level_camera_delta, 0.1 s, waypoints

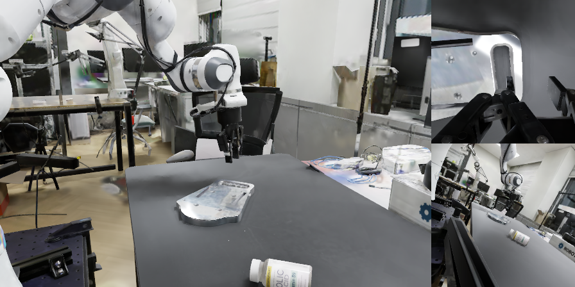R 53 319 1035, 7 100 -2, 50 -2 86, 44. Camera 417, 0 25 97, 100 0 0

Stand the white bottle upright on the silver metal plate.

R505485490497497499500
